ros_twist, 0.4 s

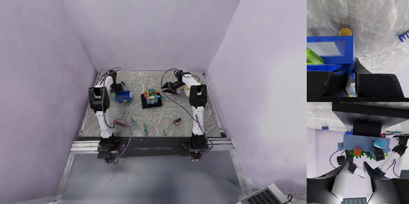R 438 -87 114, -7 78 -62, -98 -16 -8, 34. L 465 274 52, 20 -4 -98, 98 3 20, 6. Camera -196 22 937, 53 -3 -85, -2 -100 2

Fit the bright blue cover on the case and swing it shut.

right_twist: {linear: {x: -0.039, y: -0.033, z: 0.098}, angular: {x: 0.05, y: -0.39, z: 0.26}}
right_gripper: {position: 0.054}
left_twist: {linear: {x: -0.028, y: -0.046, z: 0.056}, angular: {x: 0.23, y: -0.17, z: -0.41}}
left_gripper: {position: 0.000}
